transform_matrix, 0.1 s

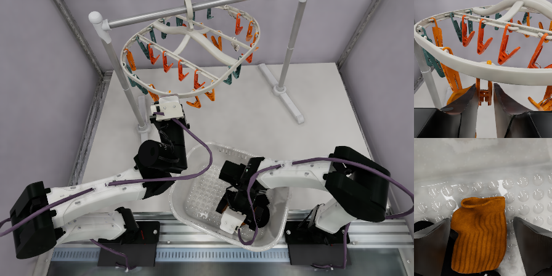R 52 -57 22, -51 26 -82, 46 89 0, 77. L 289 134 351, 97 13 21, 14 -99 -1, 18. Camera -113 10 856, 49 4 -87, 0 -100 -4
right matrix: -0.730 0.457 -0.509 0.052 0.372 0.890 0.265 -0.057 0.573 0.004 -0.819 0.022; gripper: 0.077
left matrix: -0.204 0.137 0.969 0.289 -0.034 -0.991 0.133 0.134 0.978 -0.006 0.207 0.351; gripper: 0.018

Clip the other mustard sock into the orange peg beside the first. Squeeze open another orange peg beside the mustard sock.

right matrix: -0.706 0.433 -0.561 0.044 0.344 0.902 0.262 -0.056 0.619 -0.008 -0.786 0.024
left gripper: 0.000
